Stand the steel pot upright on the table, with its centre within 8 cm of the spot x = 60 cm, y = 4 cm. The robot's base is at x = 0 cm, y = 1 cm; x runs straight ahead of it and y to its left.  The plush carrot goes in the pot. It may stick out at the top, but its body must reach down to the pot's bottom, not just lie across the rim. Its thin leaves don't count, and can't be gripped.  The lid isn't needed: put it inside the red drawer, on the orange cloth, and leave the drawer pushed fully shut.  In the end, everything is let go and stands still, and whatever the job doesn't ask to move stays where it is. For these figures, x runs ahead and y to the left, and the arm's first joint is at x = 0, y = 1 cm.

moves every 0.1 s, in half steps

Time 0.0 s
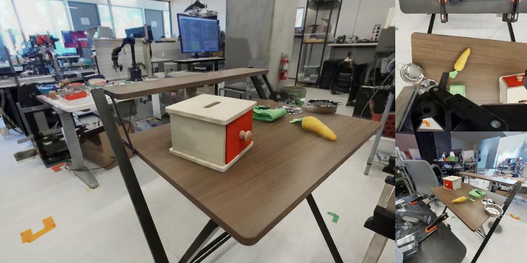C522 R599454360494600503432498427088e679381265

R502524518500494500494
R505548536500486498494
R507570554500480498500
R507562548500482498500
R509564554502482498494
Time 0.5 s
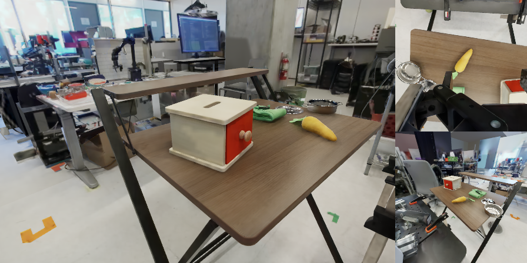C522 R600462364494600501436497423082e677380268

R507564556502478498494
R509572562504476498500
R509556550502480498500
R507560552502480498494
R507562556502478498494
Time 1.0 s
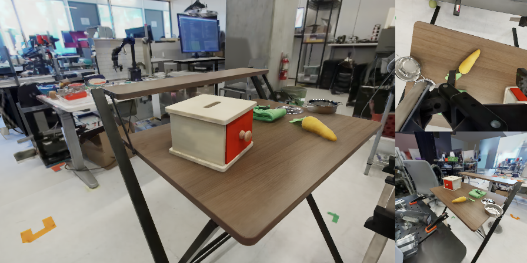C522 R601474373495600500446497416072e671378277

R507570562504476498500
R505556550504480498500
R505560552502480498494
R503562556502476498494
R503568564502474498500
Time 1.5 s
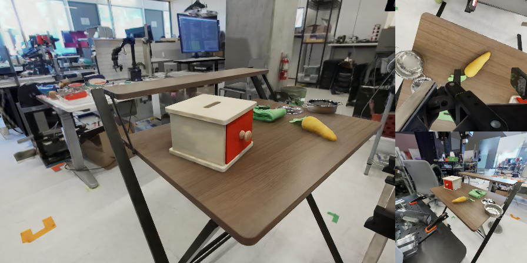C522 R603486381496600500456498410063e665377286

R501554554502480498500
R499556558502480498495
R497560562502478498495
R497566568502476500500
R495552556500482500500
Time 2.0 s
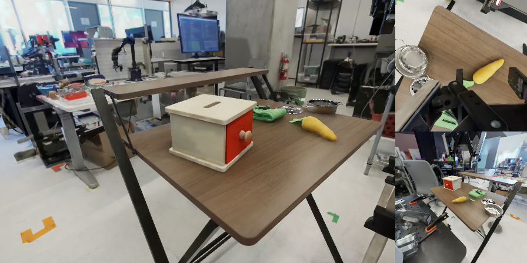C522 R605498390498600501467500405058e657378295

R495558558500482500494
R495560562500480500494
R497568570500478500500
R497554560500482500500
R499560564500482500494
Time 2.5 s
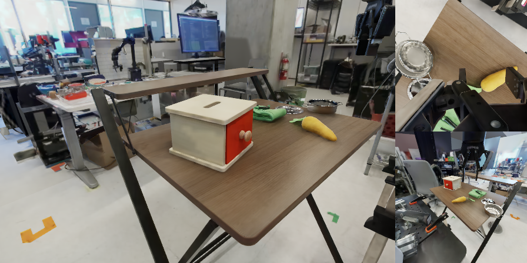C522 R605510397499600500478499402051e648382306

R501564568502480500494
R503570574502478500500
R505556562502482500500
R503560564500482500494
R501564566500480502494
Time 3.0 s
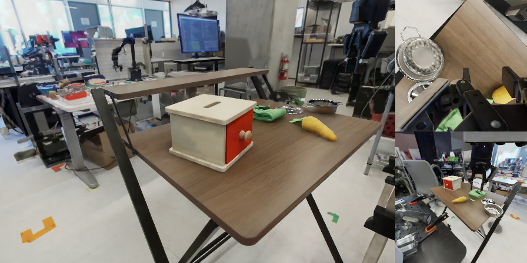C522 R607520405500600500488500401044e641386315

R499568570502478502500
R497558562502482502500
R495554556502484502494
R493546550500484502494
R493538546500486502500
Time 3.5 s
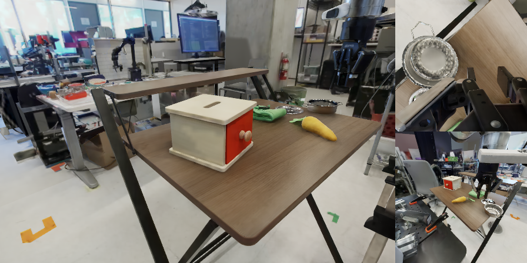C522 R608531413501600499499499400033e635394325

R493534544502488504500
R493528538502490504500
R493524534502492504500
R492520530500492504500
R492516528500492504500
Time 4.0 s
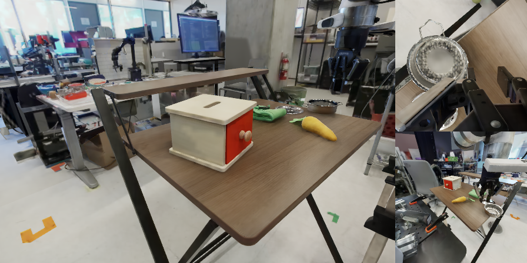C522 R608536418502600499504499400033e634398329

R492516528500494504500
R492516526500494504500
R492512522500494504500
R492508518500496504500
R492504514
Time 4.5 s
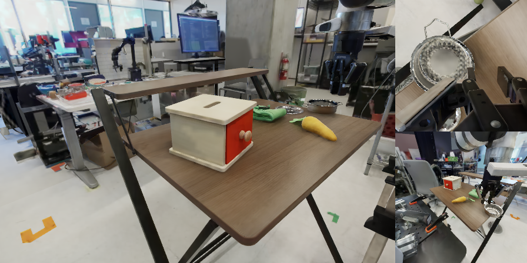C522 R608538420502600499506499400033e633400331

R492502512
R492500512
R492500512
R494500510
R498500508
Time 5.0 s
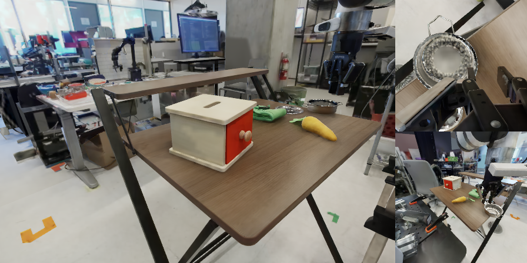C522 R608538421501600500507500400033e633400332

hold
hold
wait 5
R500524502500498500500
R500544504500496500500
R500552506
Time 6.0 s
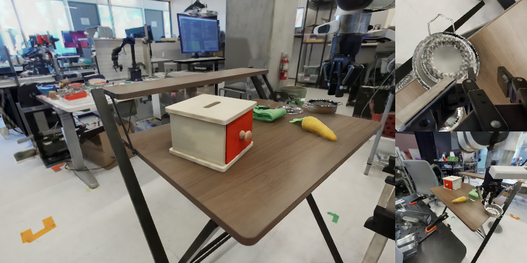C522 R607541421500600499508499400033e633402333

R500556510502496500500
R500550512
R500542512502496500500
R498532510
R498524510
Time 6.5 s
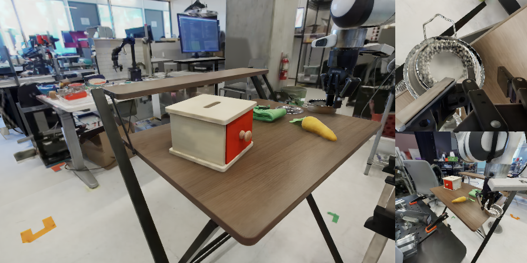C522 R608549421501600499510499401033e631407337

R498520508
R498520508
R498520506
R498522506
R498518506
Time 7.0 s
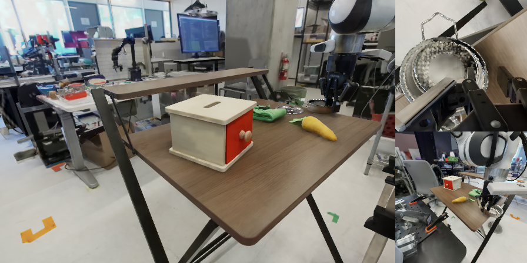C522 R608553422501600499510499401033e631409339

R500512506
R500506506
R500502506
R498500506
R498500504
hold
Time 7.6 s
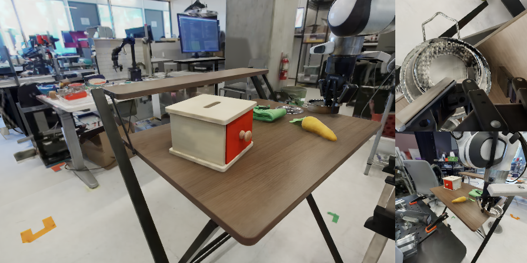C522 R607554422500600499510499401033e630410340

hold
hold
hold
hold
hold
R500500500500500500466
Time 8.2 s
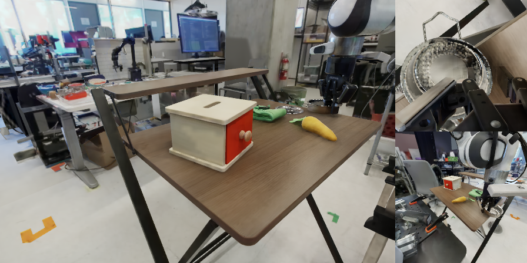C522 R607554423500600500510500401031e630410340

R500500500500500500466
R500500500500500500470
R500500500500500500480
R500500500500500500490
R502500496500500500491
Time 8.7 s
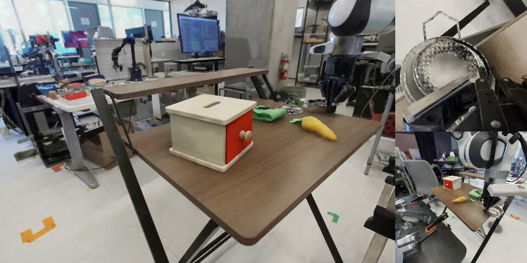C522 R607554423500600500510500401009e631409339

R502500496500500500491
R502500496
R502502496
R502502496
R502502496
R502478496
R502456496
R500418496500508500491
R500380492498514500491
R484376470498520500491
R469384448496524498491
R471418442496520496491
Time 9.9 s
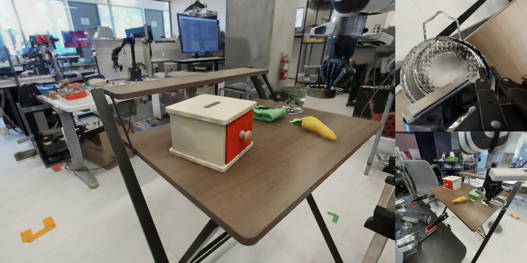C522 R603540423497600501504501400009e633402334

R461450431496520494491
R457472425498520492491
R451482421498522492491
R445482421500522492491
R443480425502522494491
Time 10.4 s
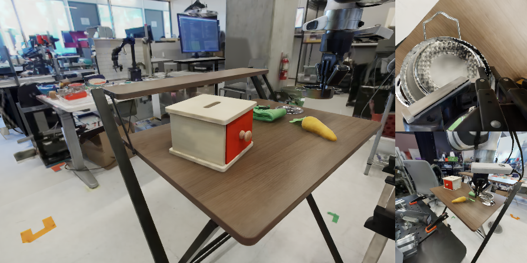C522 R593538411497600498495498400009e630398328

R445478431504520494491
R445478433504520494491
R445478433504522494491
R443478433504522494491
R443478433506522496491
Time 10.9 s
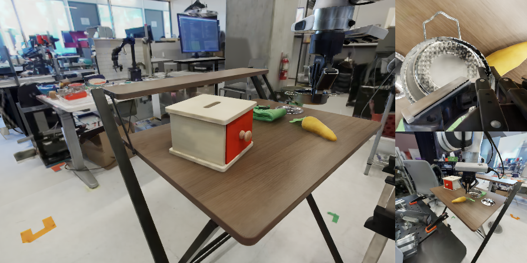C522 R578538397498600497483497401009e625397322

R441478433506522496491
R443478435506522496491
R441478435504522496491
R441478435504522496491
R441480435506522496491
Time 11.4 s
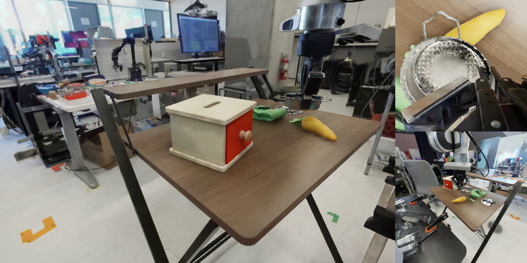C522 R565538384498600498472497404009e621396316

R439480435506522496491
R439482433506520496491
R439482435504520496491
R439492437504520496491
R439504439504522496491
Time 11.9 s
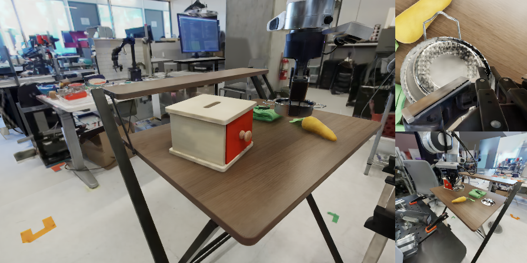C522 R553538371499600498463497407009e617396311

R455504459506518496491
R470528478506512496491
R482542496506510498491
R490552506506508498491
R492540508504508498491
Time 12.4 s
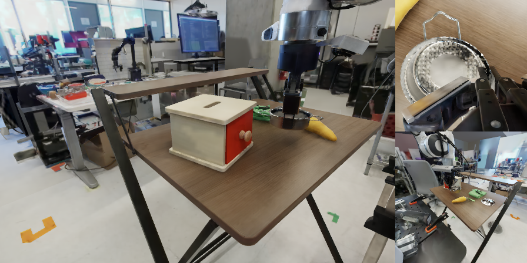C522 R549545365499600499459499409009e613399310

R490534508502506498491
R486526508502506498491
R484520510502506500491
R484518510502506500491
R484514510502506500491
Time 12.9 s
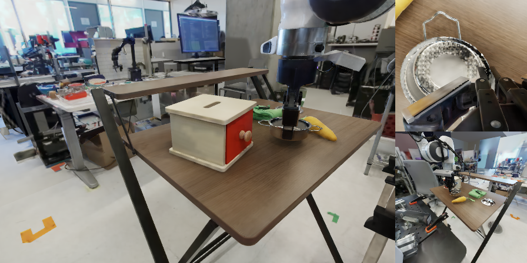C522 R549550365500600499459499409009e610402312

R486514510502506500491
R486514510502506500491
R486514508502508500491
R486514508502508500491
R486508508502506502491
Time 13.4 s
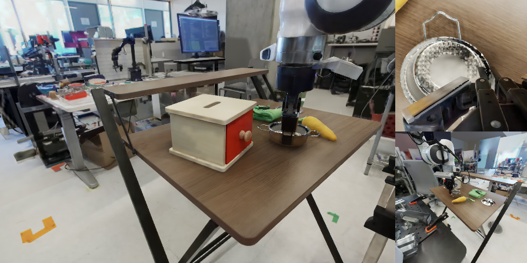C522 R549554365500600500459500409009e608404313

R486502508502506502491
R488500508500506500491
R488500508500506500491
R488500506500506500491
R490500506
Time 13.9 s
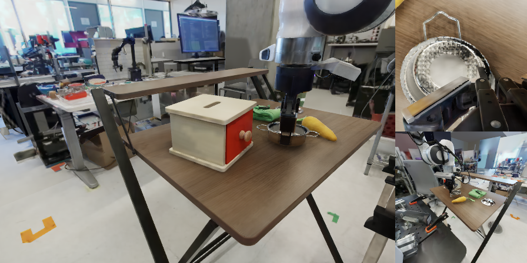C522 R548554366500600500458500409009e608404313

R490500504
R494500502
hold
hold
hold
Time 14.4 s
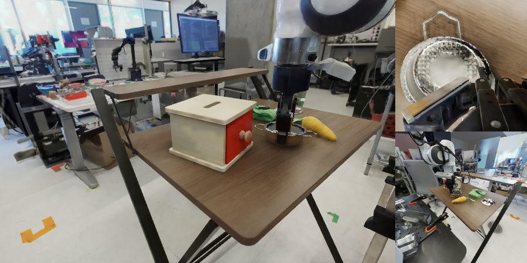C522 R547554367499600500456500410009e608405313

R504500498
R504500498
R504500498
R504500498
hold
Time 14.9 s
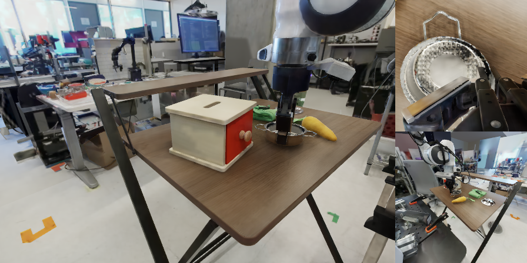C522 R547554366499600500456500410009e608405313

hold
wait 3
R504500500500500500523
R502500500500500500523
R502500500500500500521
R500498502502500500512
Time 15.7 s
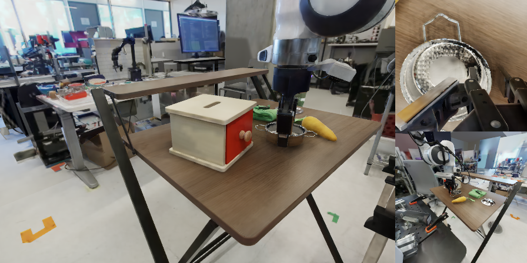C522 R547554366500600499456500410030e607405313

R498496502
R498496502
R498496502
R498496502
R498496502
R498496502
R498496502
R498496502
R498470502
R498446502
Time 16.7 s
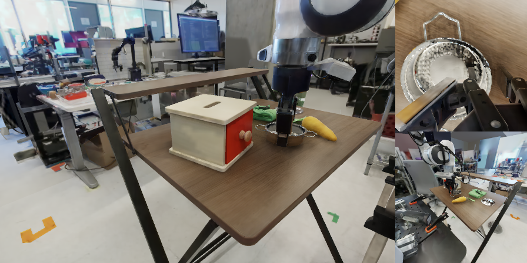C522 R547554366500600500456500410031e608405313

R500418502504514504500
R506400496504528504500
R530408498504540504500
R550422499506546506500
R576452511506550506512
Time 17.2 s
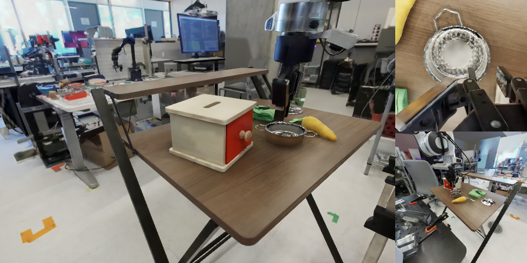C522 R547538370496600506439502421033e614397308

R592478522506550506513
R576494517506538506509
R576500521506538506508
R574502525508540508508
R558500519506532508505
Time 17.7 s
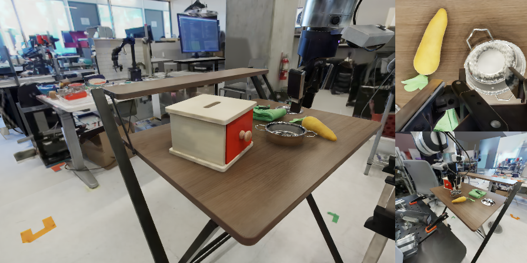C522 R561537377495599512420503440052e619393307

R560498519506532508508
R558496519506532508508
R556496519504534508505
R542494509504524506500
R536494507502522506507
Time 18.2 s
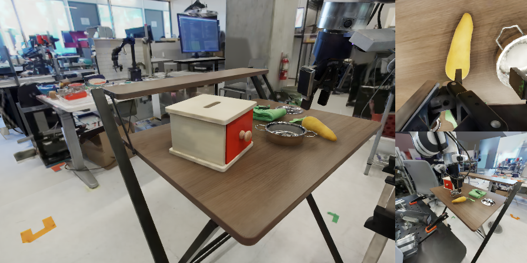C522 R571537382495599516411503455060e621392308

R530494504502518506507
R528496504502518506507
R526496504502516506500
R524496504502514506500
R522496502502514506500
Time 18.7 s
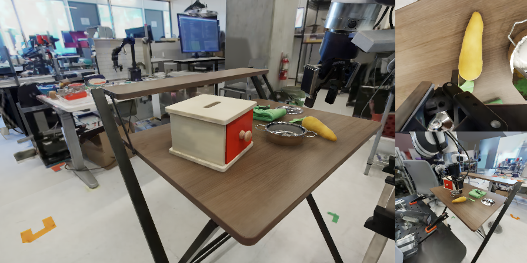C522 R575537384495598518407502464067e621392308

R522496502502512506500
R522496504502512504500
R520496502502510504500
R514494500502508504500
R510496496
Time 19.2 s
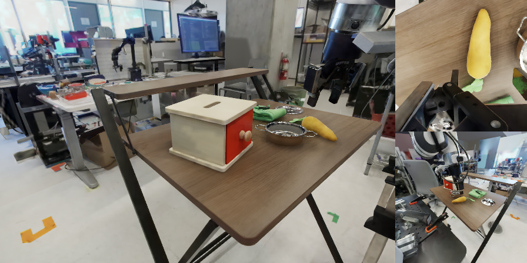C522 R578538386495598520405501469067e622392308

R506496492
R504496492
R504494492
R504494492
R504496494
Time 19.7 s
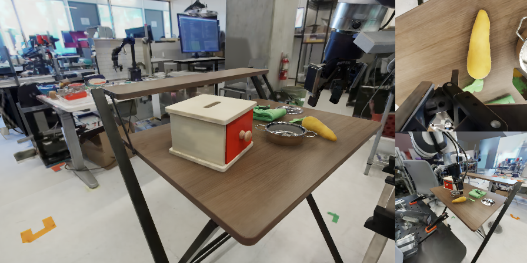C522 R578537385494598520404500471067e622391307

R504496496
R504498498
hold
hold
hold
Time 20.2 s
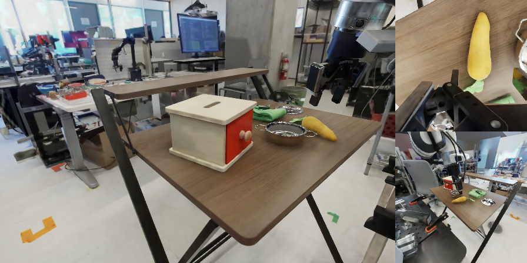C522 R578537385494598520404500471067e622391307

hold
hold
hold
hold
R496526508500500500495
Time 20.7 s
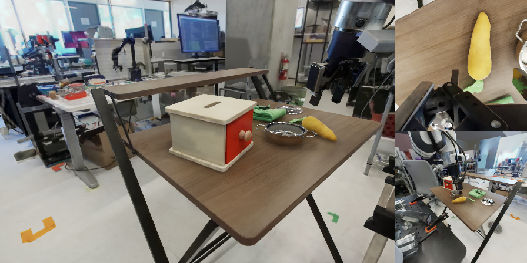C522 R578537385494598520405500470066e622391307

R494548512500500500495
R492558514
R492568518
R490568522
R486562524
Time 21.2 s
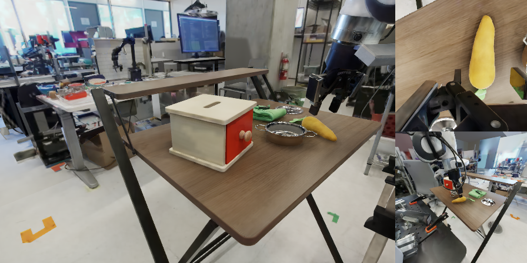C522 R579544385494598521405500470062e619394311

R486552522
R486546520
R486542518
R486540516
R488540514
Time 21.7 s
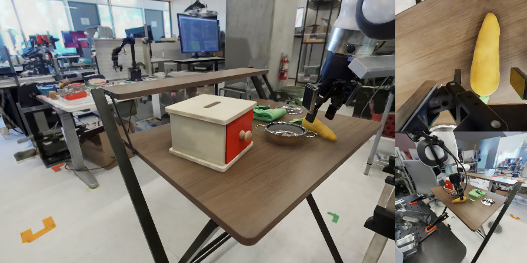C522 R578549387494598521405500470062e616398314

R488540514
R488536514
R490532512
R490526510
R490522510
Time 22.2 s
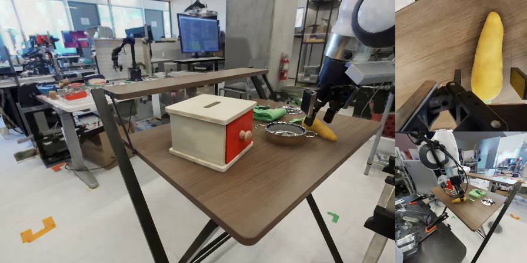C522 R578551388494598521405501470062e615400316

R490520508
R490518508
R492518508
R494514506
R496508504
